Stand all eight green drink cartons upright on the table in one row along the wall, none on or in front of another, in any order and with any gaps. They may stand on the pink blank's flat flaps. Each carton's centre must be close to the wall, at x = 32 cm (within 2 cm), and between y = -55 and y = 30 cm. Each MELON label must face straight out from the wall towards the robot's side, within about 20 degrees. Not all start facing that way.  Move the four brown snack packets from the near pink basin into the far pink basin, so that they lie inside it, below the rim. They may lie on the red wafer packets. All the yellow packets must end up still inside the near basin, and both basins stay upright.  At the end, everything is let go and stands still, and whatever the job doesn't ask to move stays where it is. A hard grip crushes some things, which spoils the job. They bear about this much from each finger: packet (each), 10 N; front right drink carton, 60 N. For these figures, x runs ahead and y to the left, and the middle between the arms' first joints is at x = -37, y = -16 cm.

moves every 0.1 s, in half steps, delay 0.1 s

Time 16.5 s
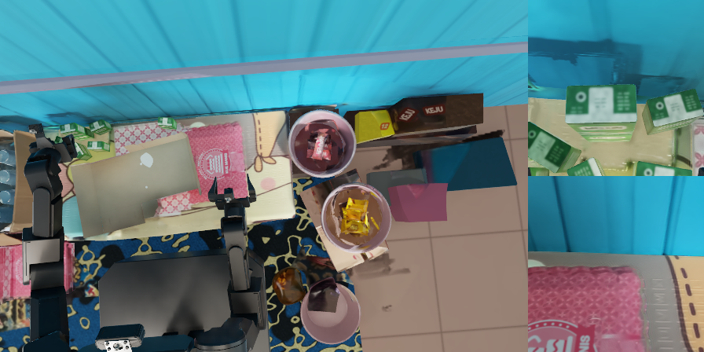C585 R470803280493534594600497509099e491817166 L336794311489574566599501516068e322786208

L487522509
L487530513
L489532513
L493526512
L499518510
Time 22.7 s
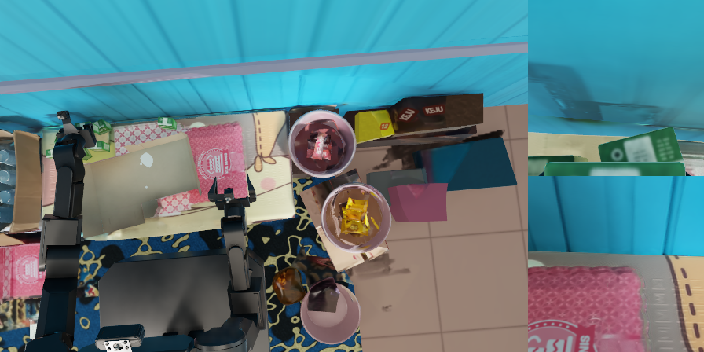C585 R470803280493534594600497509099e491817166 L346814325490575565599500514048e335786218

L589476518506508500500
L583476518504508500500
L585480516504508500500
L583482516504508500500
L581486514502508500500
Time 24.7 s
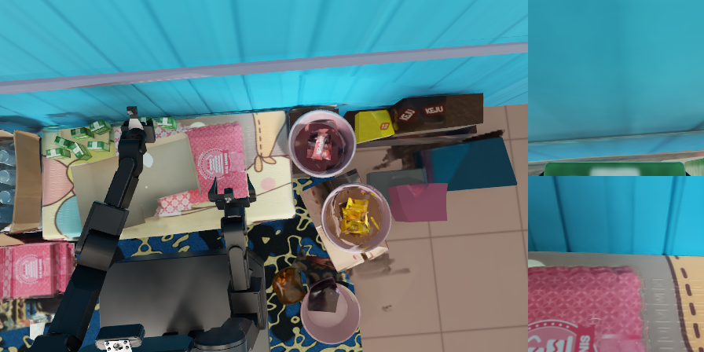C585 R470803280493534594600497509099e491817166 L391827332498573568600502501048e362785229

L508522495
L508522495
L506520496
L506516496e500496504
L506508496e498494504
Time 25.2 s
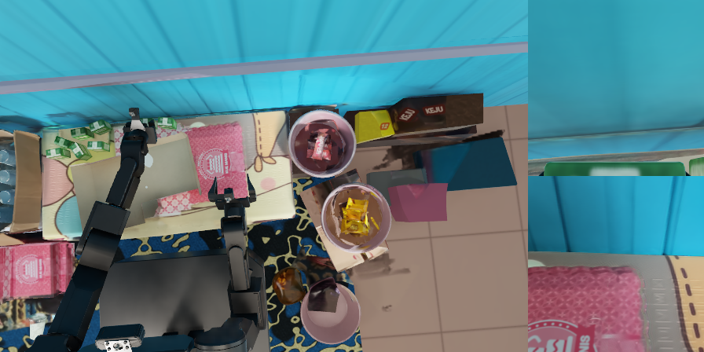C585 R470803280493534594600497509099e491817166 L392830332499573568600501501048e363785229

L500506496
L500504498
L498504498
L498504498
L496504498
L498504498
L496504498
L498504498
L498502498
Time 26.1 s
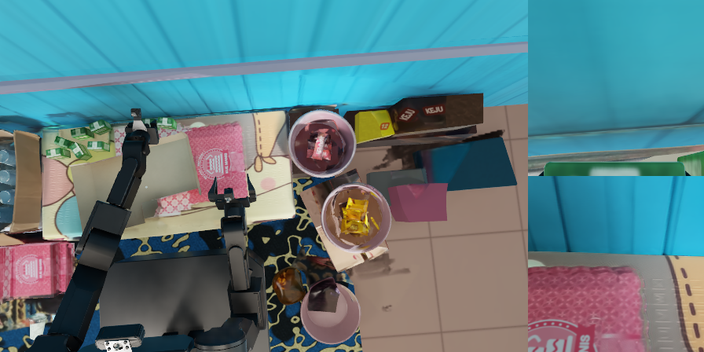C585 R470803280493534594600497509099e491817166 L393831332500573568600501500048e363784229

L496502500
hold
L498500500500500500514
L498502500500500500510
L498500500500500500506
hold
L502498502
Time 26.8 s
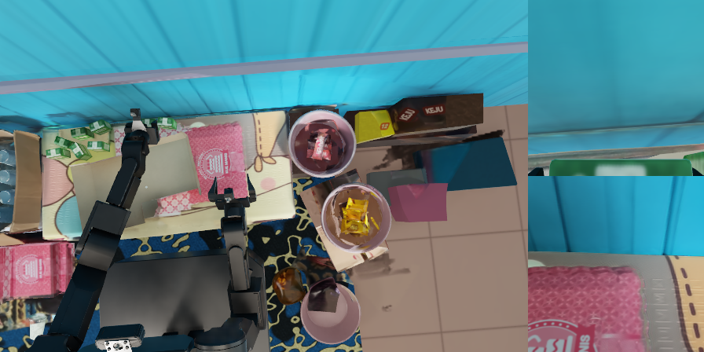C585 R470803280493534594600497509099e491817166 L392831332499574567600501500058e363784229

L504498500
L502482500
L502464500
L498434504
L496416504
L480424499502496500500
L469442490494488500500
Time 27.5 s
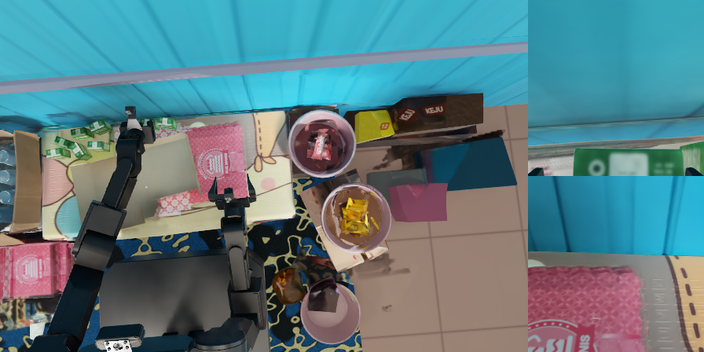C585 R470803280493534594600497509099e491817166 L390823330498576564600500502058e359784229

L451462482488484499500
L441466482488484497500
L445468488492486499500
L441468488492484499500
L441470482488482497500
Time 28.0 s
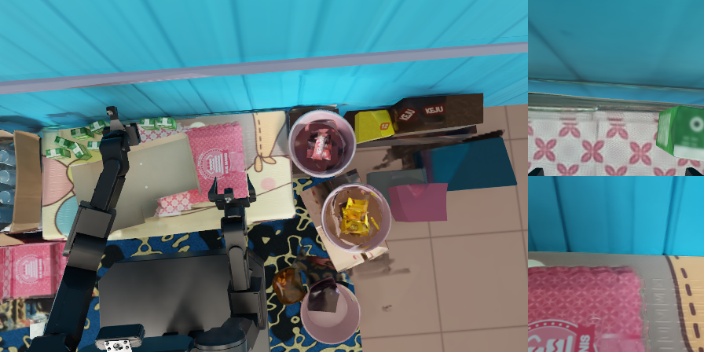C585 R470803280493534594600497509099e491817166 L378819323491585552599501515058e353784228

L445468488492484497500
L439468488492484495500
L439472482488482495500
L443472486490484495500
L439472488492484495500
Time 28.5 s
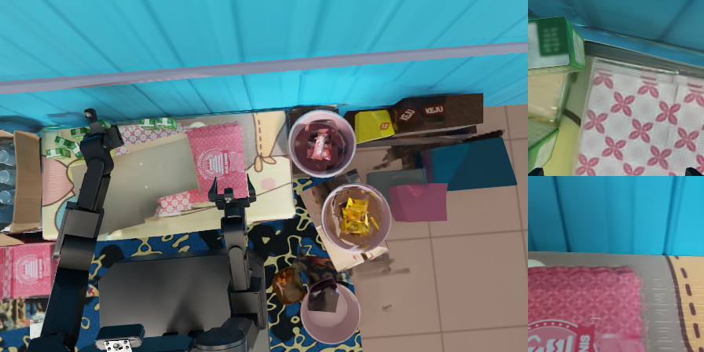C585 R470803280493534594600497509099e491817166 L363817317487592536595501530058e346782227

L437472483488482493500
L443474484490484495500e458472501
L439474486490482495500e454468503
L431476481488484497500
L443480484490486495500
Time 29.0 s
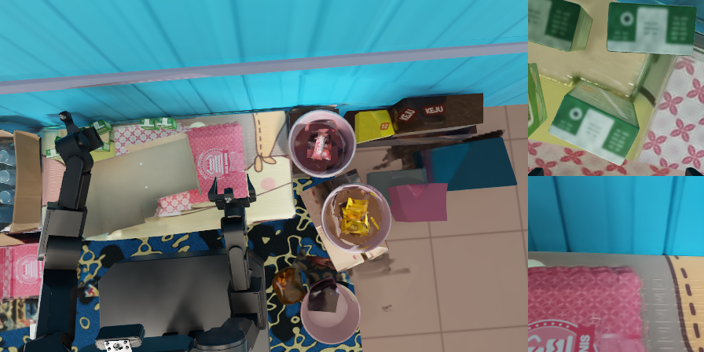C585 R470803280493534594600497509099e491817166 L347813310488597521589501545058e335776227

L439486480489482491500
L437488479486482493500
L429482487490486505500
L458494493494490500500
L472510494494494500500
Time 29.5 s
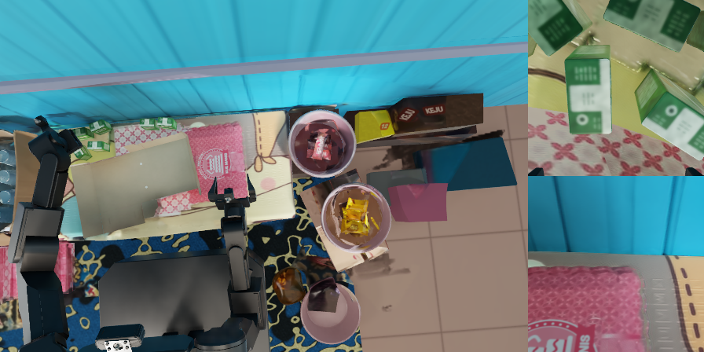C585 R470803280493534594600497509099e491817166 L335812305493599511583500556058e325767227

L492524497496496496500e494482506
L492526499e494482506
L484516503499500508500
L490508505
L496510504
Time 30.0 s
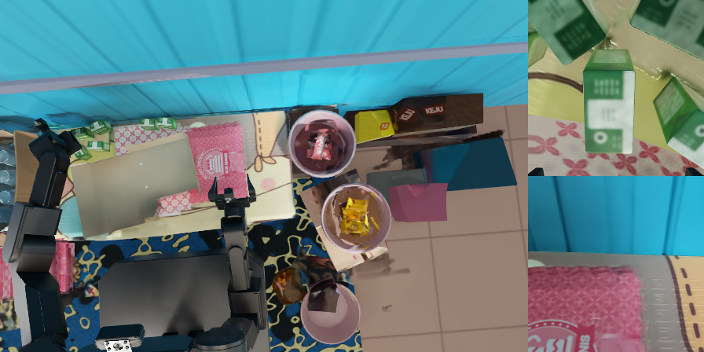C585 R470803280493534594600497509099e491817166 L333818305493599508581501558058e324764227

L502510504e499486508
L502514502e499484508
L490508503499502508500
L488500505
L492496505
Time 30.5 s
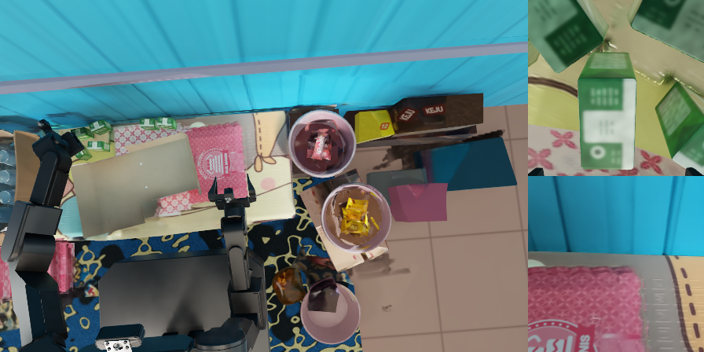C585 R470803280493534594600497509099e491817166 L332822304494599508581501558058e324763228

L498492506
L500492506
L500492506
L500492506
L500494506
L500496504
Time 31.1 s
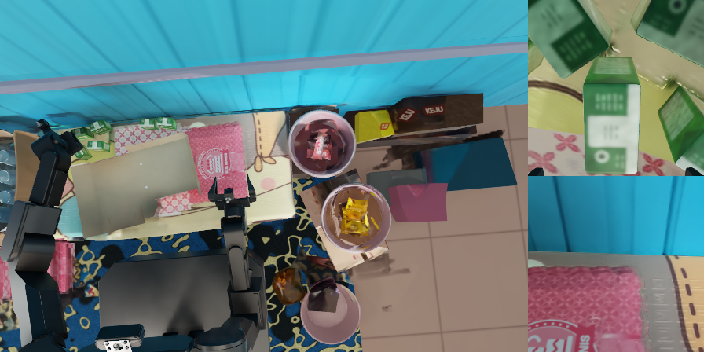C585 R470803280493534594600497509099e491817166 L332821305494599508581500558058e324763228

hold
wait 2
L498510500500500500487
L496518500500502500487
L496524496498500498494
L500524496
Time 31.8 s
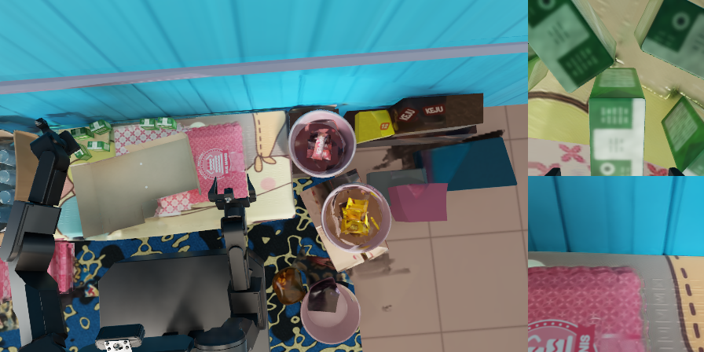C585 R470803280493534594600497509099e491817166 L330822306492599510582501557044e324762228

L504526494
L508528495e502498502
L509530493498502496500e500498502
L495520492
L496508496
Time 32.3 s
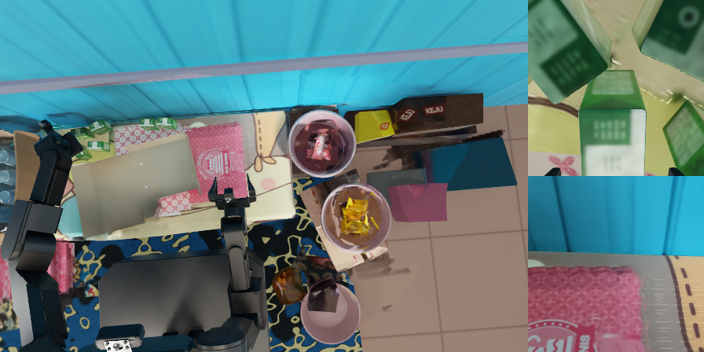C585 R470803280493534594600497509099e491817166 L331826306494599509582500557044e324762229

L496506496
L496506496
L498506496
L498504496
L498502498
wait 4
L500512500
L498522500
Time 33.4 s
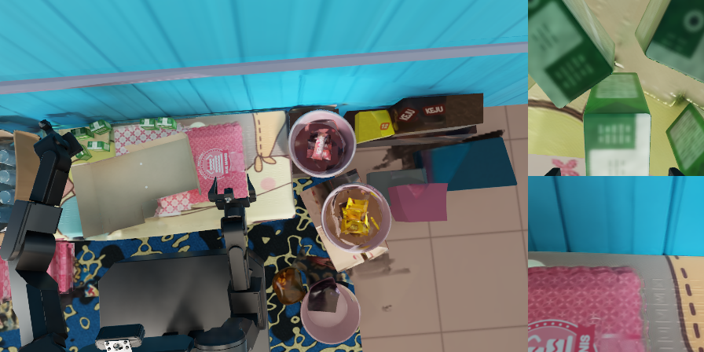C585 R470803280493534594600497509099e491817166 L331827306494599509583500556044e324762229

L502526498
L506524496
L514522499
L514520501
L512520501
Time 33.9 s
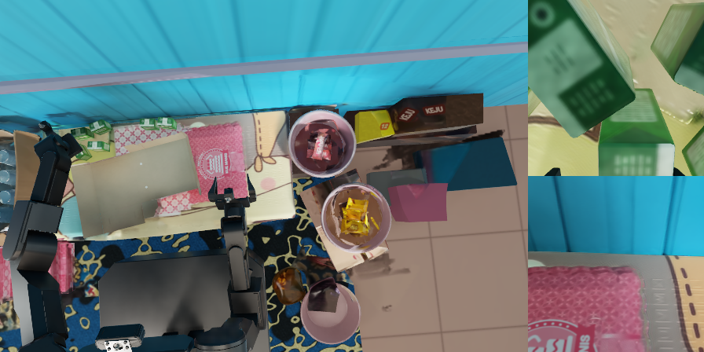C585 R470803280493534594600497509099e491817166 L328831306493599509582501557044e325763229

L512518501
L512512501
L512508501
L512506501
L512504501
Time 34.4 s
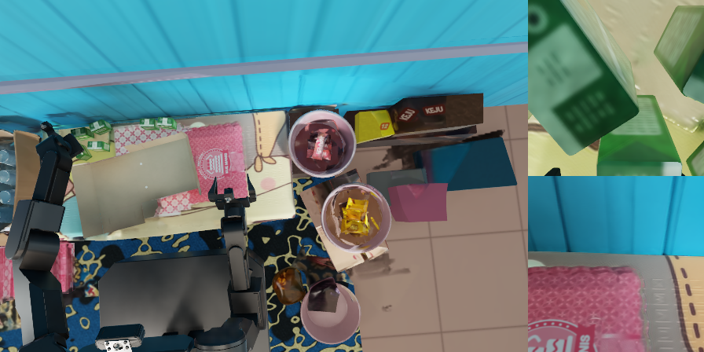C585 R470803280493534594600497509099e491817166 L328833306493599509582501557044e326764229

L512504501
L512504501
L512504501
L506502498
hold
hold
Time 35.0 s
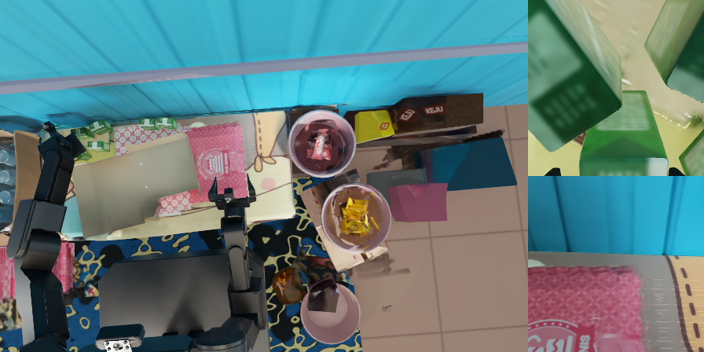C585 R470803280493534594600497509099e491817166 L330834306494599509582500557044e327764229

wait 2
L500498500500500500494
L500498502500500500494
L500498502500500502489
L498498502500500502489
L500498502500500500489
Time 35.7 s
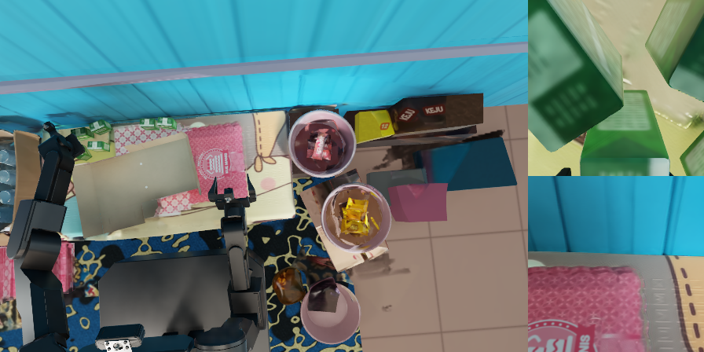C585 R470803280493534594600497509099e491817166 L330834306494599509582500557029e327764229

L500498502500500500489
L500498502500500500489
L500500500500500500489
L500500500500500500489
L500500500500500500494
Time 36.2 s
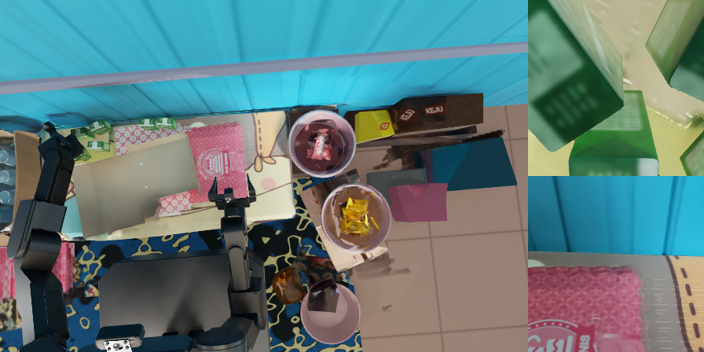C585 R470803280493534594600497509099e491817166 L330834306494599509582500557025e327764229

L500500500500500500494
L500482500500500500494
L500462500500500500505
L502418506
L495380512506502502500
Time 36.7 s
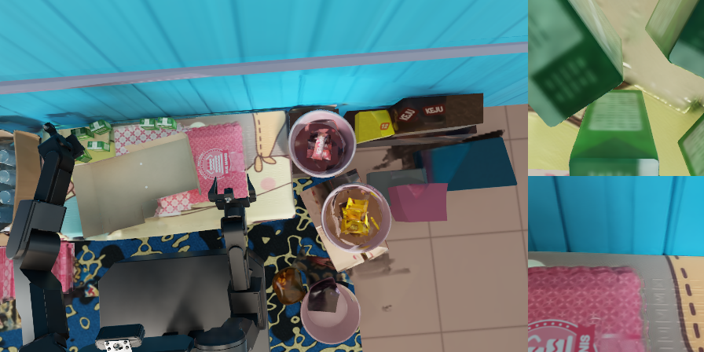C585 R470803280493534594600497509099e491817166 L331831304495600505581501558025e326763229

L501374520510504505500
L515392517510506503500
L540438503506522500500
L552462496504536502500e480462499
L561478488502542502500e484464501
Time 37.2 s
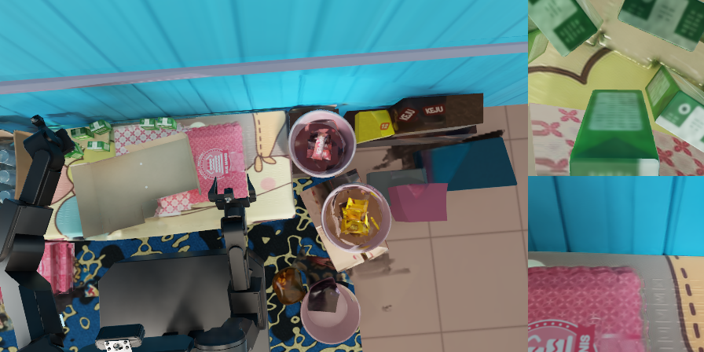C585 R470803280493534594600497509099e491817166 L337811304498600507587498550025e320755229

L561476490504544506500
L544480497506526500500
L549486493504526500500
L559488490502534500500e501472510
L549490492502526500500e499464510
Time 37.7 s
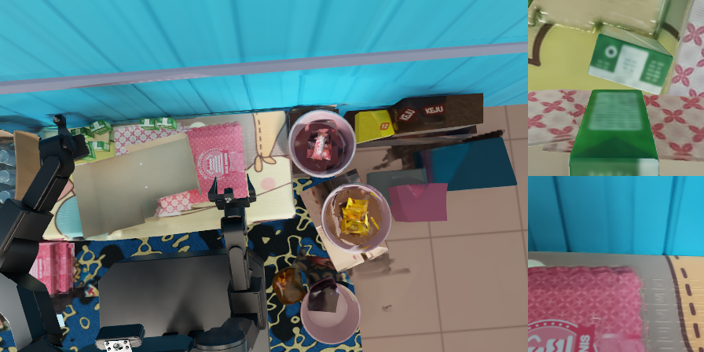C585 R470803280493534594600497509099e491817166 L351810301500600509597498523025e319751229

L542482495504528504500
L552480496504534502500
L547486493502524500500
L553490490502526500500
L569488491502536500500e515470517
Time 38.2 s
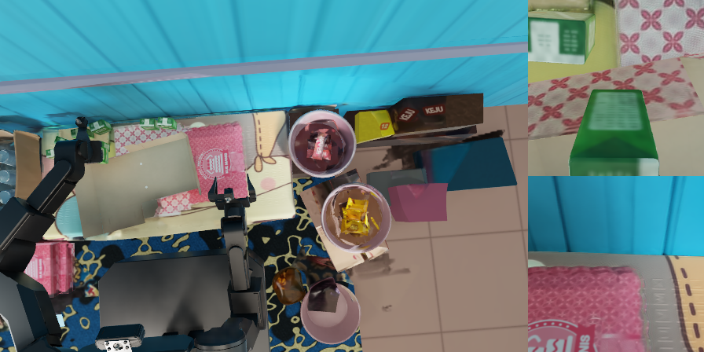C585 R470803280493534594600497509099e491817166 L360809300500600509600500502025e321747232

L557488494502526500500e513462519
L558480496504528502500
L563484493504536500500
L549490492502526500500
L559490490502528500500
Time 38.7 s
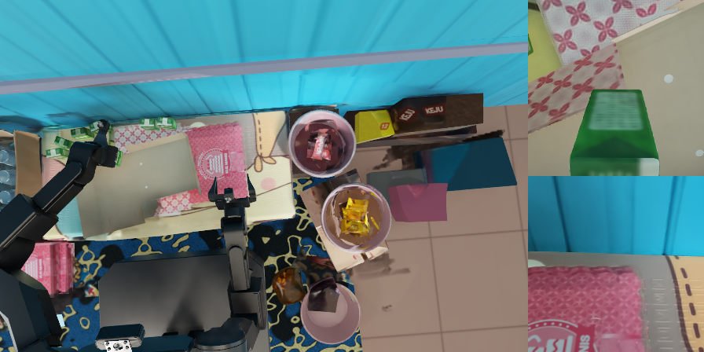C585 R470803280493534594600497509099e491817166 L372808297502600509598500479025e324743235

L567488491504536500500e525472520
L553486494504526500500e521466518
L557482492502528500500
L563486491502534498500
L549490493502524500500
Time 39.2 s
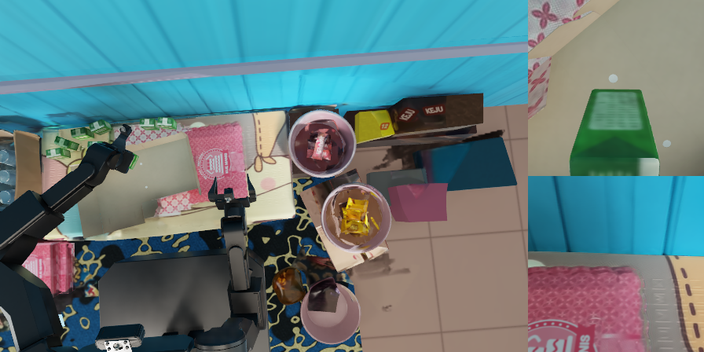C585 R470803280493534594600497509099e491817166 L386808295505600508589500454025e330739239

L557492490502526500500
L563488491502534500500e535472521
L548488495502524500500e531468518
L550486498504526502500
L552494496504532500500
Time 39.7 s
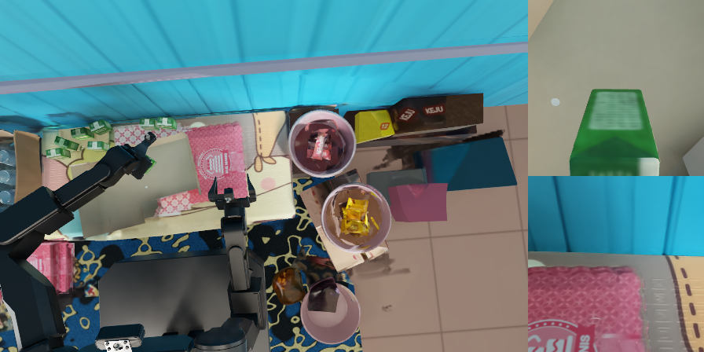C585 R470803280493534594600497509099e491817166 L399808291507600507577499436025e336737242

L550510498502530500500
L550522496502526500500
L526548502502512502500
L506568500
L498572496
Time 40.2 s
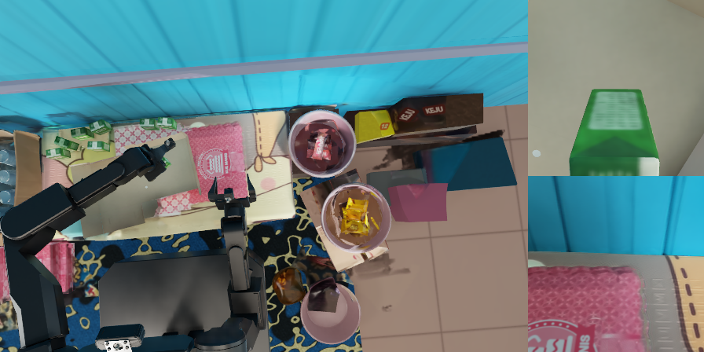C585 R470803280493534594600497509099e491817166 L409812291509599508562501422025e344738245

L498562494
L500544500
L500536502
L498530502
L500528500
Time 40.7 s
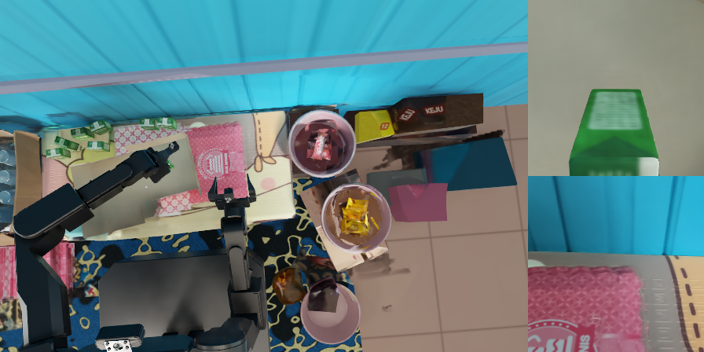C585 R470803280493534594600497509099e491817166 L409824291508599507563500422025e347745245

L500526498
L500522500
L500520498
L500520498
L500520498
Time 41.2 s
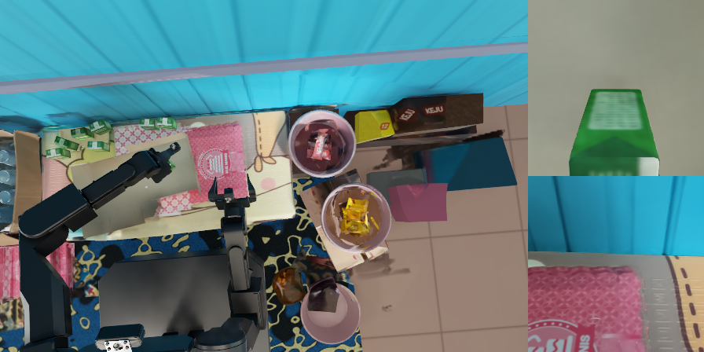C585 R470803280493534594600497509099e491817166 L409829291508599507563500422025e348747245

L502514498
L500508498
L500504498
L500504500
L500504500
L500504498
L502504498
L502504498
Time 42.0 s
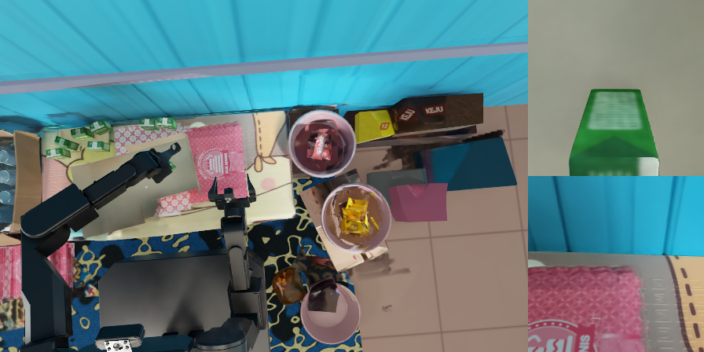C585 R470803280493534594600497509099e491817166 L409830291508599507563500422025e349748245

hold
hold
hold
hold
L500500500500500500525
L500500500500500500525
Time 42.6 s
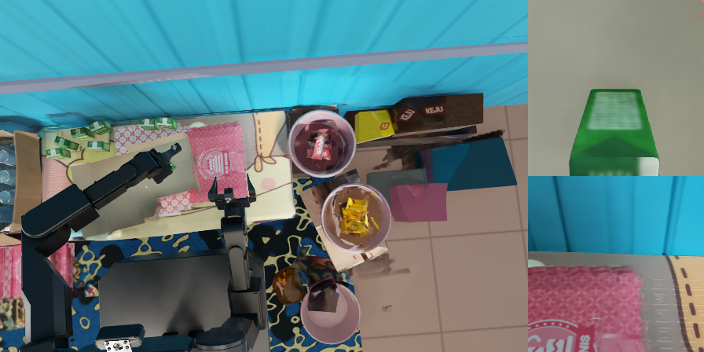C585 R470803280493534594600497509099e491817166 L409830291508599507563500422028e349748245

L500500500500500500517
hold
hold
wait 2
L500482500
L500464500
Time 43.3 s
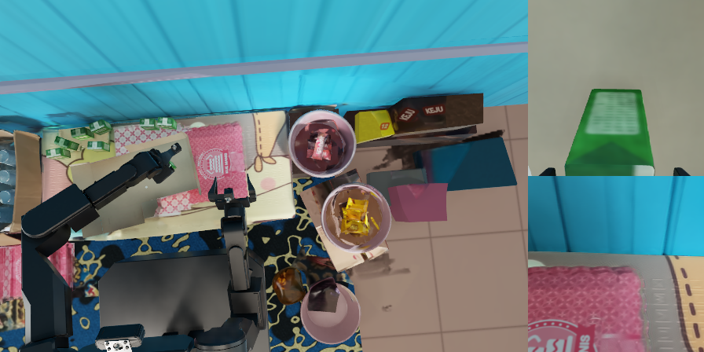C585 R470803280493534594600497509099e491817166 L409831291508599507563500422048e349748245

L494438500
L492414503
L467422514507488492500
L453442513511478489500
L434470503509474489500
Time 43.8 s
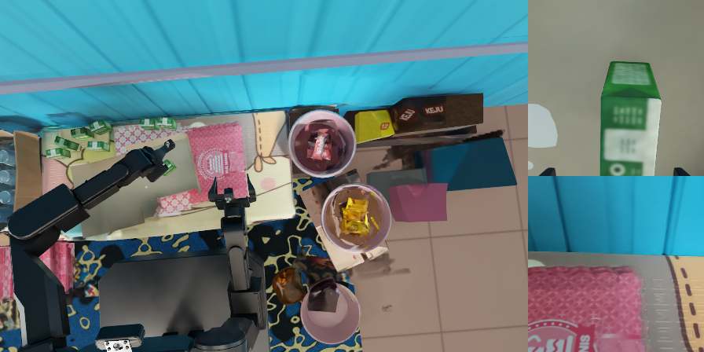C585 R470803280493534594600497509099e491817166 L404818292509599511569502428048e341743243

L430482499509474489500
L450488496507480490500e440516470
L450492492505480490500e442520466
L444492496509476489500
L450490496507480490500
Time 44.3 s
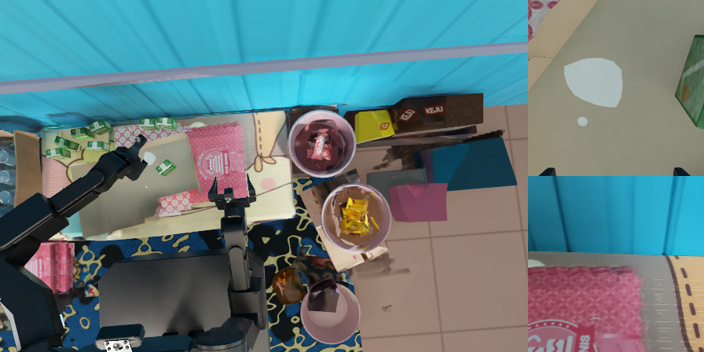C585 R470803280493534594600497509099e491817166 L389816294512597521583502445048e327744236

L440488500509478493500
L440488502511476493500
L452490495507482492500
L442492498508478495500
L440488500513476493500
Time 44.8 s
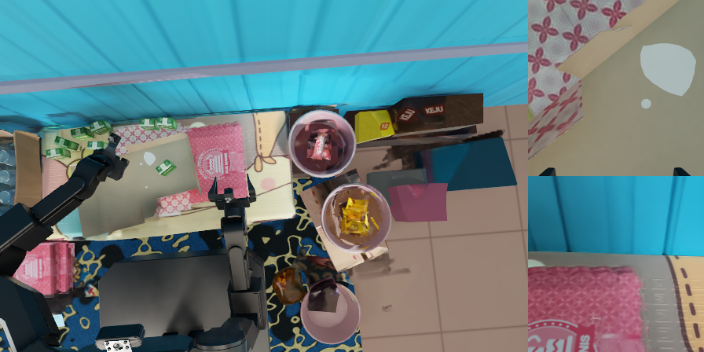C585 R470803280493534594600497509099e491817166 L374814296511594532593502463048e316746229

L450490496508482495500e463516463
L442490498508478495500e463518461
L440490502513474493500
L448490496508480495500
L438490500508478497500
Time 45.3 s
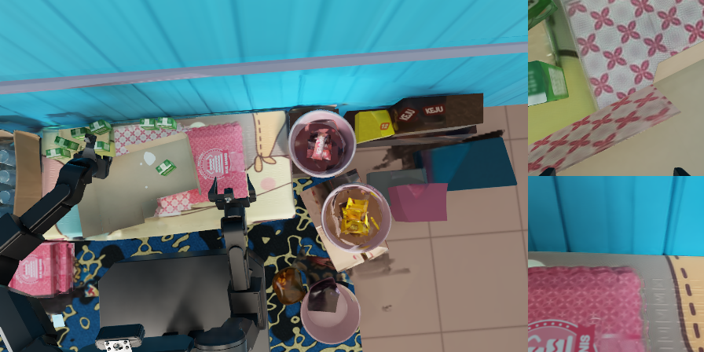C585 R470803280493534594600497509099e491817166 L361813297507591542598502481048e309748222

L442488504512476497500
L454492499508482497500
L466504500504486496500
L477510508504488496500
L483520513502492498500
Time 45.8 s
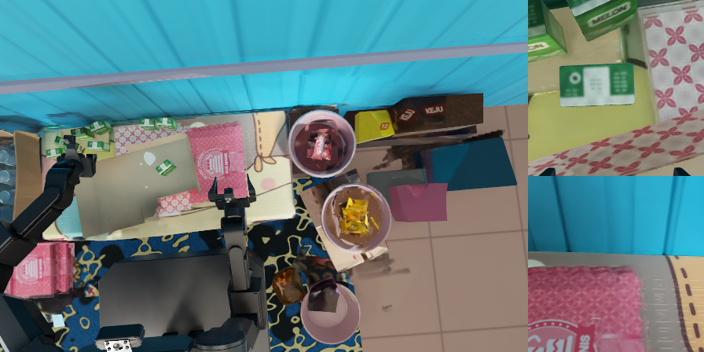C585 R470803280493534594600497509099e491817166 L349812299501587550600501497048e305750217

L487526513
L497526514
L501520510
L497516508
L497514508
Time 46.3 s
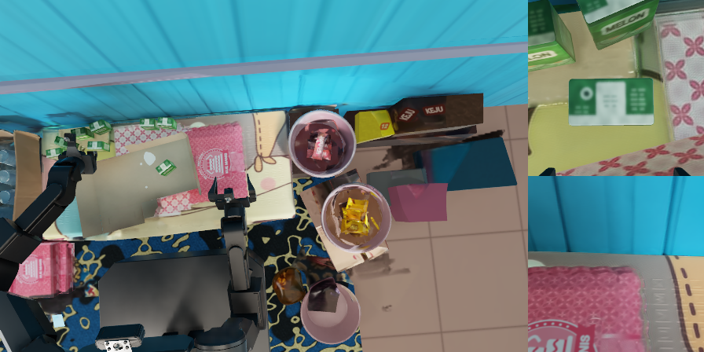C585 R470803280493534594600497509099e491817166 L347817302499586550600501499048e307752218

L499514508
L500514506e506516500
L500512506e506516498
L498508504
hold
